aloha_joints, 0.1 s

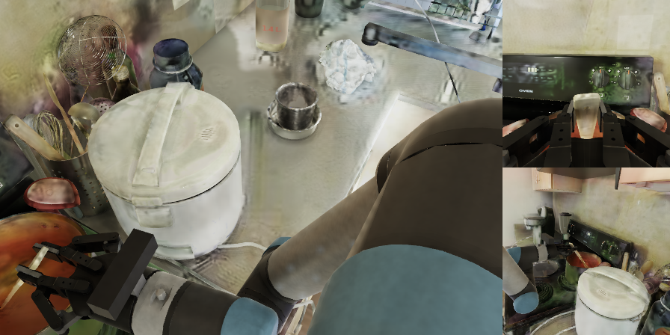R joints -183 -60 127 -244 -78 -1, 620 151 428, 99 15 -4, 15 -99 1, 24. Camera 266 247 905, 32 -58 -75, -88 -48 0
[-3.199, -1.051, 2.217, -4.263, -1.359, -0.012, 0.28]

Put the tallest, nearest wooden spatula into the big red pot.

[-3.198, -1.013, 2.219, -4.305, -1.360, -0.013, 0.00]
